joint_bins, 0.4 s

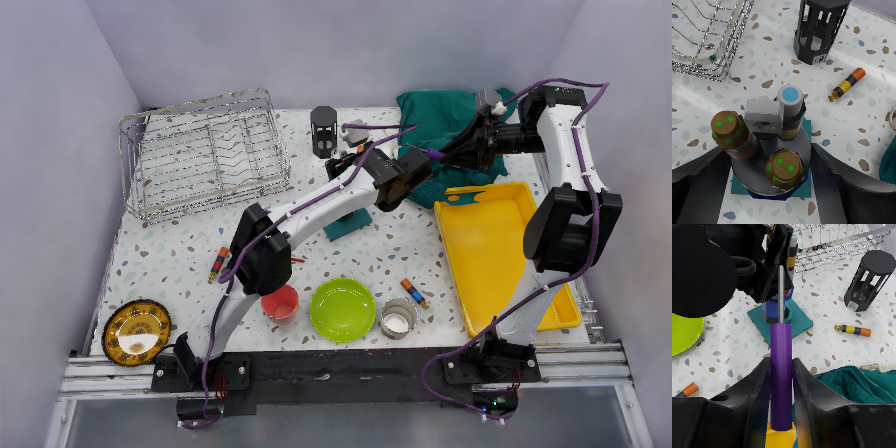R joints -10 110 106 -95 -77 -101, 366 -206 268, 13 97 -22, 99 -13 3, 17. L joints -55 133 128 -75 -63 -78, 383 -7 174, 77 44 -45, 49 -87 -1, 60. Camera -178 23 961, 49 -1 -87, -3 -100 0

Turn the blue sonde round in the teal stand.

128 128 128 128 128 128 0 128 127 125 131 129 129 57
